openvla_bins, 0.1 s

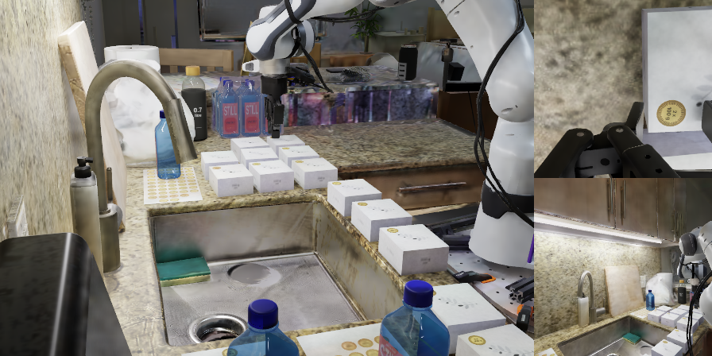R 20 -128 1631, 0 95 31, 22 30 -93, 41. Camera 459, 0 -95 -32

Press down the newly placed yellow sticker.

127 126 128 128 128 128 119
